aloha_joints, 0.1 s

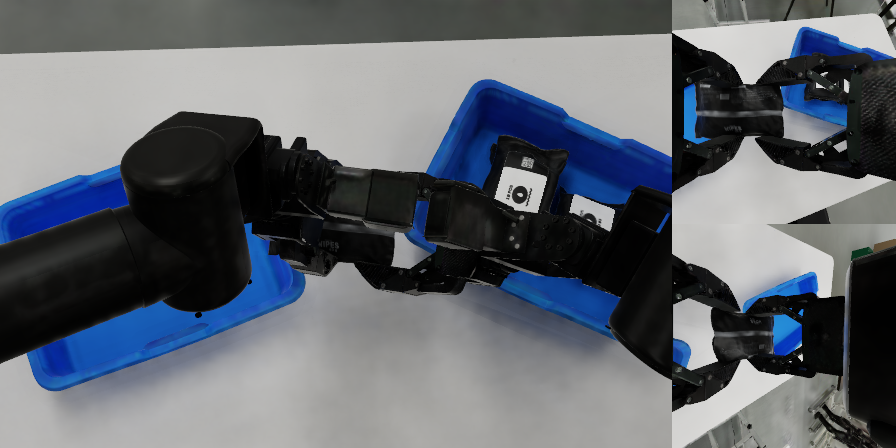R joints -34 -42 63 -93 -16 12 24, 433 -16 181, 32 71 -63, 95 -22 23, 70. L joints -59 28 -84 -93 -6 45 -49, 444 22 167, 14 -28 -95, -96 21 -20, 65. Camera 138 27 1024, 34 -1 -94, -3 -100 0
[-1.034, 0.496, -1.461, -1.628, -0.099, 0.793, -0.860, 0.63, -0.602, -0.725, 1.099, -1.620, -0.272, 0.212, 0.418, 0.68]

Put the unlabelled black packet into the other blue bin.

[-1.034, 0.496, -1.461, -1.628, -0.097, 0.791, -0.860, 0.50, -0.599, -0.736, 1.097, -1.629, -0.275, 0.211, 0.417, 0.50]
